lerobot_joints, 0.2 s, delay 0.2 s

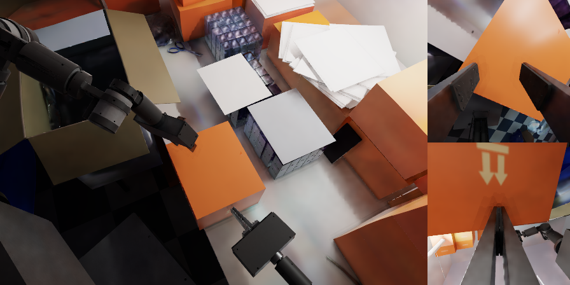R joints 131 -79 67 59 100 -72 -82, 445 -135 147, 9 98 -17, -100 9 -1, 0. L joints -32 85 32 -88 -112 50 -90, 472 109 215, 28 -20 -94, 25 -93 27, 53. Camera 266 -227 958, 33 33 -89, 71 -70 0
{"right_j1.pos": 130.9, "right_j2.pos": -79.4, "right_j3.pos": 67.3, "right_j4.pos": 59.0, "right_j5.pos": 100.3, "right_j6.pos": -72.4, "right_j7.pos": -81.5, "right_grip.pos": 0, "left_j1.pos": -31.6, "left_j2.pos": 84.6, "left_j3.pos": 31.7, "left_j4.pos": -88.2, "left_j5.pos": -112.2, "left_j6.pos": 50.3, "left_j7.pos": -89.9, "left_grip.pos": 61}

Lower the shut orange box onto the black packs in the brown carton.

{"right_j1.pos": 130.9, "right_j2.pos": -79.4, "right_j3.pos": 67.3, "right_j4.pos": 59.0, "right_j5.pos": 100.3, "right_j6.pos": -72.4, "right_j7.pos": -81.5, "right_grip.pos": 0, "left_j1.pos": -28.9, "left_j2.pos": 80.6, "left_j3.pos": 34.8, "left_j4.pos": -76.5, "left_j5.pos": -124.2, "left_j6.pos": 54.4, "left_j7.pos": -108.9, "left_grip.pos": 100}
